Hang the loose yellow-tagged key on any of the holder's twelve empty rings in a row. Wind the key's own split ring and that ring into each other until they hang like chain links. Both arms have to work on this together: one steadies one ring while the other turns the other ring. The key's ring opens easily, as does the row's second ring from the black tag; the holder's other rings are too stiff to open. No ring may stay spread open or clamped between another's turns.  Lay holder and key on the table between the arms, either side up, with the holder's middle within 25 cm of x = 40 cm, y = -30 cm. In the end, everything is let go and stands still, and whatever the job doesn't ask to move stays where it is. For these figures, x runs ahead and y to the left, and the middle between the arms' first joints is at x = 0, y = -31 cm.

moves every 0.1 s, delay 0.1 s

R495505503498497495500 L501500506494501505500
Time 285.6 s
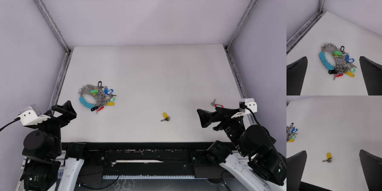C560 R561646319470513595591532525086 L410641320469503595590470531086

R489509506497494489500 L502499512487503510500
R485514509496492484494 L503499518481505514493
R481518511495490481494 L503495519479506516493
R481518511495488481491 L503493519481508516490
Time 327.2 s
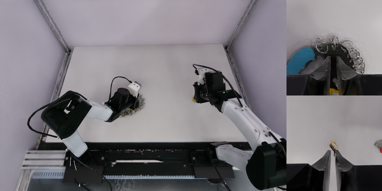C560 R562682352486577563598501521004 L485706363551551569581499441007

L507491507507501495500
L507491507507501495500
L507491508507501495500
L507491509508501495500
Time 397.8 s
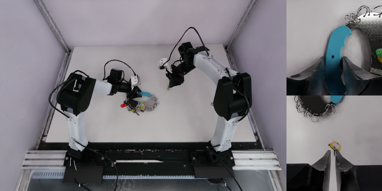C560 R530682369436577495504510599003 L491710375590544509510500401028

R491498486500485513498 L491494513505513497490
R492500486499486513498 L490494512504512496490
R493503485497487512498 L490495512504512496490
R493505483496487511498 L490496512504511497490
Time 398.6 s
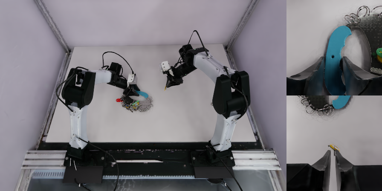C560 R526683370427568488480496598003 L488709376590541487485500401028

R496501483492493508498 L492499512504505498490
R497499484492495506498 L493501512505502498490
R497496485492497505498 L493503512505500498490
R497494487492499505498 L494504513504499499490
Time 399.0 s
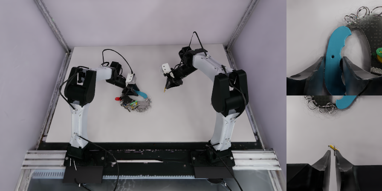C560 R526685369426565484474495596003 L487709376589540481479500402028

R497494487492499505498 L495504514504498499490
R497494487492500505498 L495504514503498499490
R498494489493500504498 L495504514503498499490
R499496491494500502498 L495504514503498499490
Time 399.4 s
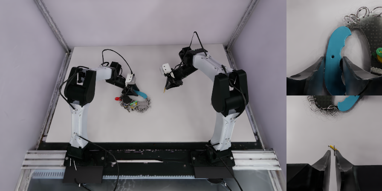C560 R525685368425563482474496596003 L487709376590540481478501402028

R500497493495500501498 L495504514503498499490
R500499496 L495504514503498500490
L495504514503497500490
L495504514503497500490
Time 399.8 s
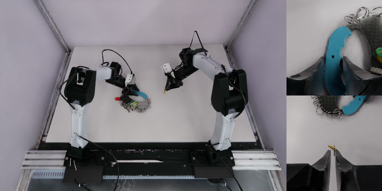C560 R525684365423561478473501596003 L487709376590539480478501402028

L495504514503497500490
R500500502 L496504514503498500490
R500500502 L496504513503498500490
L496504513504498501490
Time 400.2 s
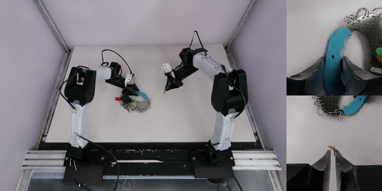C560 R525684365423560478473501596003 L487709376590538480478501402028

L496504513505498502490
L496504513505498502490
L496504513505498502490
R509499502501503499498 L497502508502499501490
R518497502501506499498 L497501502499500501490
R526496502501508499498 L497500502499500501514
R530495499501510499498 L497500501500500501511
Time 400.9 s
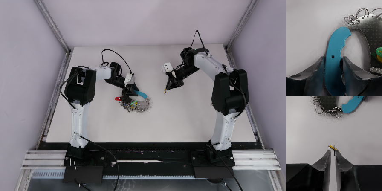C560 R527684367423560480476501597003 L487709376591537480478500402028

R530491496501510500498 L497499500500500501512
R528488496502509500498 L498497500
R527487497502509500498 L499488501
R527489496501509499498 L500479501
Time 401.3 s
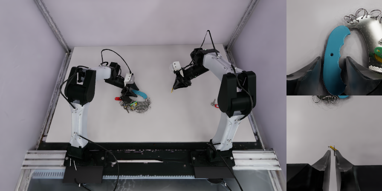C560 R537683368421561488486501599003 L486709375590537479478498402040

R527491494501509499498 L502468501501500501496
R527491494500509499498 L504457501
R528491493500510499498 L508456501503498505493
R528491494500510499498 L513454501505496509500
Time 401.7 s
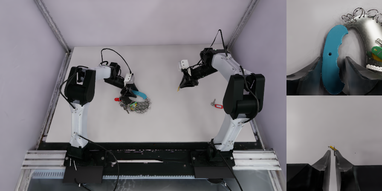C560 R545681368421561496496500600003 L485709374589540478479494403037

R527492492499510499498 L518455502507496512494
R527492493500509499498 L523459499507496514500
R518494492499506500498 L523466500507495514494
R509495490499504500498 L520471501507494515500
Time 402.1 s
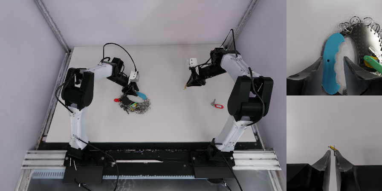C560 R554679369421561505506499600003 L487703371582553479481491402030

R501497489 L518471503507493515494
R498497489 L519469505509493515500
R498496490 L521466506510493514494
R497496491 L522463508510493514500
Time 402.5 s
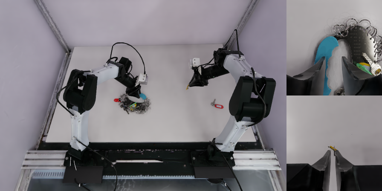C560 R556680369421561507508500600003 L490704368570569481487486402024

R498496492 L522462507510493513494
R499497496 L521462507510492513500
R499499498 L521466504509492513494
R499502499 L520469503508492514500
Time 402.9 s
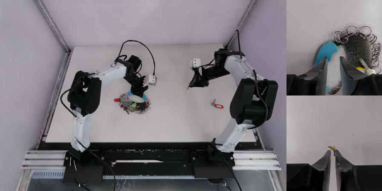C560 R556678367421561507509499600003 L494702367555582486492488401017

R499502499 L521473502507492514494
R499502499 L520479501506492514500
L519488499505492515495
L517493497504492516500
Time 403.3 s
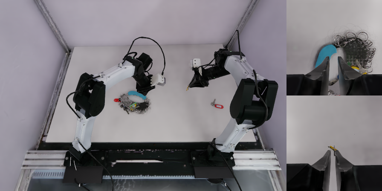C560 R556678367421561507509500600003 L499697366541591492498492400010

L518492496504492516500
L518490497505492516500
L518489496505492515494
L517490496505492515494
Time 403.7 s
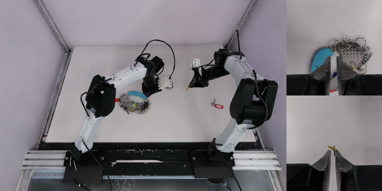C560 R556678367421561507509500600003 L502699365522597495503494400005

L512489496504493510500
L508491498503494505500
L504492498503495501500
L506492502504496497500
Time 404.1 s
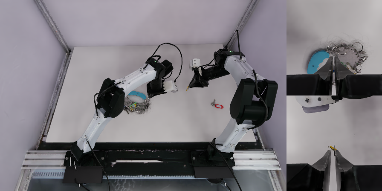C560 R556678367421561507509500600003 L504701363508600496507495400000

L510495504504497495500
L511497504504498495500
L514495506505498493500
L514495506505498493500
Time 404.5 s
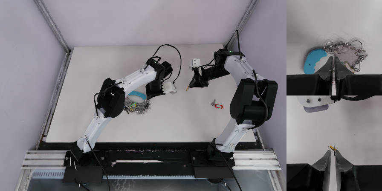C560 R556678367421561507509500600003 L502702362505600495509494401000

L514494506505498493500
L515491507505498493500
L516489507505498492500
L515488507505498493500
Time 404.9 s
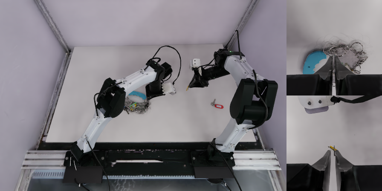C560 R556678367421561507509500600003 L502704361505600494509494401000

L516488507505498492500
L515488507505498493500
L515488507505499493500
L512489505504499494500
L510489503503500495500
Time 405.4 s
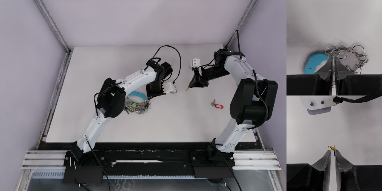C560 R556678367421561507509500600003 L503704363507600497510496401000

L508489501502500496500
L506489500502501497500
L504489499501501497500
L503490500
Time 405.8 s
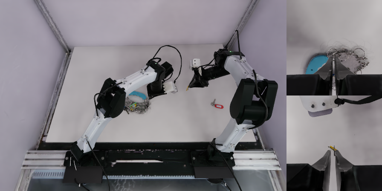C560 R556678367421561507509500600003 L505704363508600498511497401000

L501492501
L500497500
hold
L499503500
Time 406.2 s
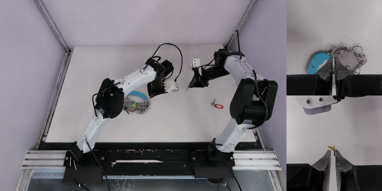C560 R556678367421561507509500600003 L506701363511599499510498401000

L498503500
L498503500
L498503500
L498503500
L498503500
L498503500
L498503500
L498503500
L497510498
L497517496
L496523494
L497522494
L500516498
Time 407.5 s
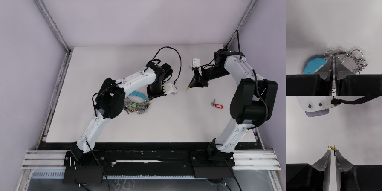C560 R556678367421561507509500600003 L504706361509600497510496401000

L503510501503500498500
L504505501503500498500
L504506500503500498500
L504505496
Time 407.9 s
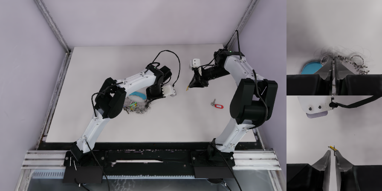C560 R556678367421561507509500600003 L504709361509600497510496401000

L504505492
L503505487
L503505482
L502505479
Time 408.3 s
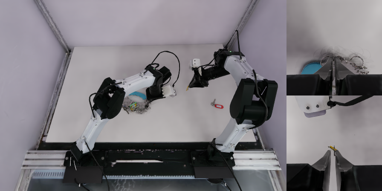C560 R556678367421561507509500600003 L504710360511599499510498400000

L502502479
L502497485
L501496490
L501490495
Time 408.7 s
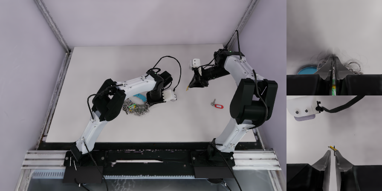C560 R556678367421561507509500600003 L504711355511599498508497400000

L500485498
L497478502
L496470506
L488470511
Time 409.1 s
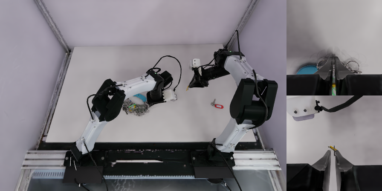C560 R556678367421561507509500600003 L505709355511599498509497400000

L478475514
L472484514
L470493514
L476503507
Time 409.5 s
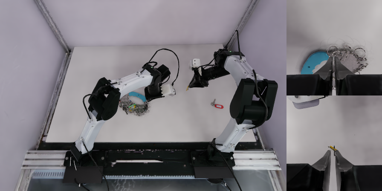C560 R556678367421561507509500600003 L500703361513599501511500401000

L482511499498502502500
L491512497
L497510497
L504506499
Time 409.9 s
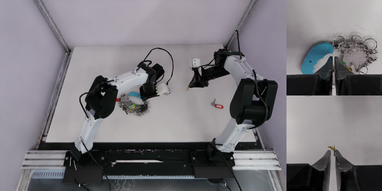C560 R556678367421561507509500600003 L495705361510599499511497401000

L506505499
L508505498
L511505497
L514505497
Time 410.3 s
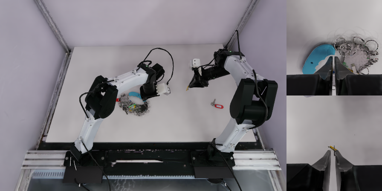C560 R556678367421561507509500600003 L496705362511599500511498401000

L516507496
L511511494498500502500
L508514492497499503500
L506514490496499504500
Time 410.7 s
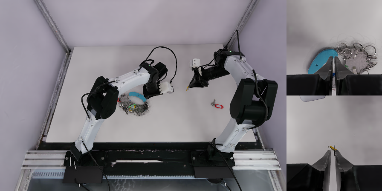C560 R556678367421561507509500600003 L501703363514599502509501400000

L505513490497498504500
L505512489497499503500
L502512487497499504500
L500512488497499504500
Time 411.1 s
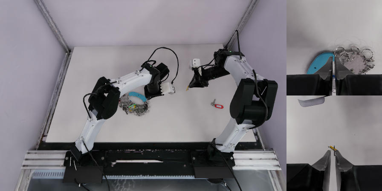C560 R556678367421561507509500600003 L503704362514599502509501400000

L499512488497498504500
L498512489497498504500
L497512490497498504500
L496512490497499504500
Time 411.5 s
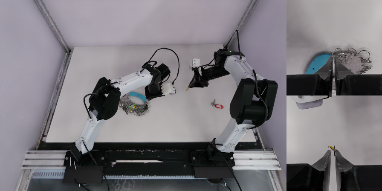C560 R556678367421561507509500600003 L503704361514599502509501400000

L496512490497499504500
L496512491497499504500
L497510494498499503500
L497508497
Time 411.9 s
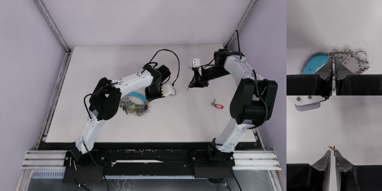C560 R556678367421561507509500600003 L503705359513599501510499400000

L496506499
L498504500
L499501502
L499500502
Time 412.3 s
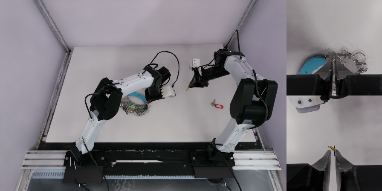C560 R556678367421561507509500600003 L503707358512599499510498401000

L500499502
L500499502
L500499502
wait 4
L499493500
L498487499
L496483499
L495478498
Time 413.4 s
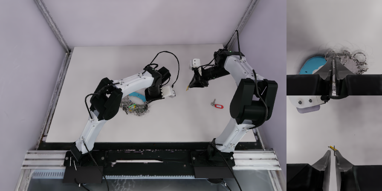C560 R556678367421561507509500600003 L502707358511599499510498401000

L488478494
L482478490
L477479484
L480479483503500496500
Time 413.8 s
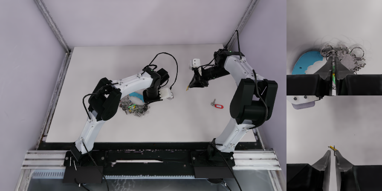C560 R556678367421561507509500600003 L496706353506600495510495401000

L491485491504501495500
L499492499505500494500
L505498506505500494500
L506501506504500495500
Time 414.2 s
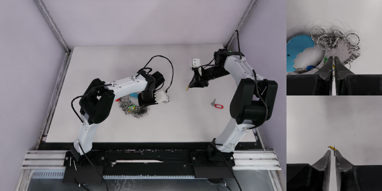C560 R556678367421561507509500600003 L492706349507600496510495401000

L506498507504500495500
L506497507504500496500
L504497507503500496500
L503496508502500497500
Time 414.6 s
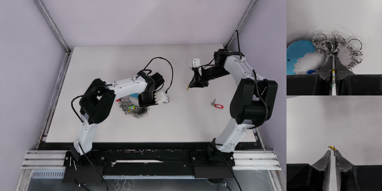C560 R556678367421561507509500600003 L493707350508600497510496401000

L503496509502500497500
L503496509
L504496510502501498500
L505496511
L506496513
L506495514502501498500
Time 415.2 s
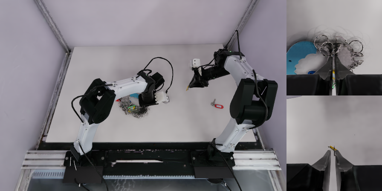C560 R556678367421561507509500600003 L493708350509600498510497401000

L506495514502501498500
L506495513
L506495511
L505495510
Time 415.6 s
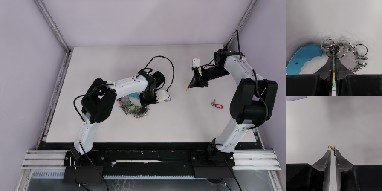C560 R556678367421561507509500600003 L496708353510599499510498401000

L505496509
L505496508
L505496507
L506495507
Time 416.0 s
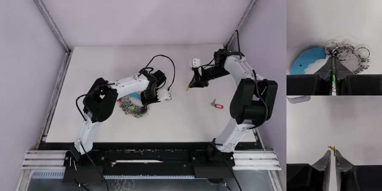C560 R556678367421561507509500600003 L497708354511599499510498401000

L506495506
L506495506
L506495504
L506495503
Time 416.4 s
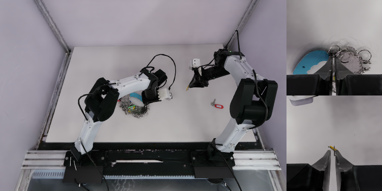C560 R556678367421561507509500600003 L498708355511599500510498401000

L507495503
L508495502
L508496500
L508496498
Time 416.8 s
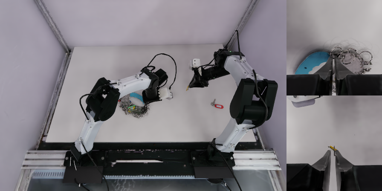C560 R556678367421561507509500600003 L499708356511599500510498401000

L509496497
L509496496
L508496497
L507495498
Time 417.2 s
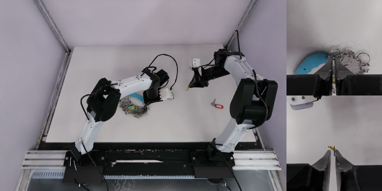C560 R556678367421561507509500600003 L500708355510599500510499400000

L506496499
L505496500
L505495500
L505495500
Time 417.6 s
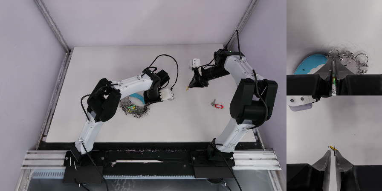C560 R556678367421561507509500600003 L500708355510599499510498400000

L505496500
L503497500
hold
hold
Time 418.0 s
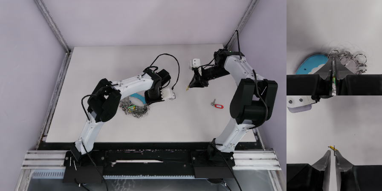C560 R556678367421561507509500600003 L502707355511599500510499400000

hold
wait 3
L500495501
L500490502
L500483502
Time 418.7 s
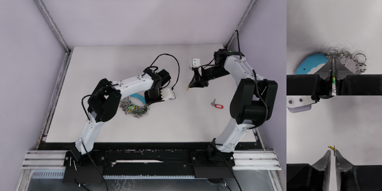C560 R556678367421561507509500600003 L502706355511599500510499400000

L500479502
L495480500499500500514
L491482497499500500509
L486487493499500500521
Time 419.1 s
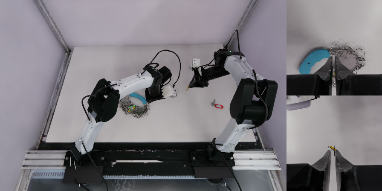C560 R556678367421561507509500600003 L503702355511599500510499400006

L484488492500500500511
L484488491500500499509
L486486493
L491485497502500496500
